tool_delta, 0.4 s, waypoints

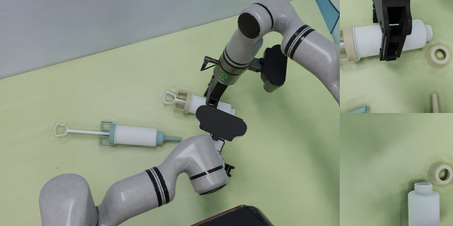R 88 961 302, -21 96 -17, -22 -22 -95, 55. L 104 974 162, 16 97 19, 91 -7 -42, 25. Camera 1007, 0 96 28, 100 0 0

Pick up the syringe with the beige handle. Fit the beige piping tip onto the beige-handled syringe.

R498497510502500500501 L509503506500499499499
